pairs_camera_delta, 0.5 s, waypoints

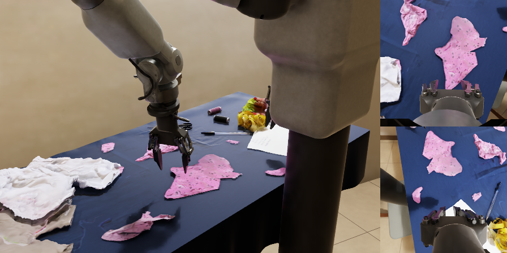R 234 -6 1393, -33 93 18, -50 -34 80, 23. L -42 105 1184, 9 85 53, 94 11 -33, 65. Camera 625, 0 -92 -39

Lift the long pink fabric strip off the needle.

R: position x=+0 y=+0 z=+0 grip=-1 | L: position x=-66 y=+72 z=-116 rotation rx=+4.5 ry=+32.7 rz=+12.0 grip=+1
